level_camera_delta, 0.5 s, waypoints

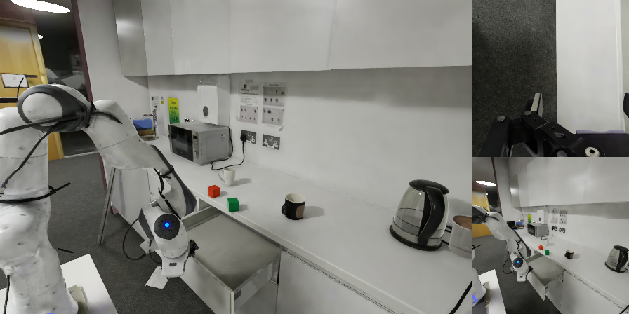R -194 661 714, -3 86 51, 65 -37 66, 87. Camera 578, 0 30 95, 100 -1 0

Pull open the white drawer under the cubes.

R467508473494500505500
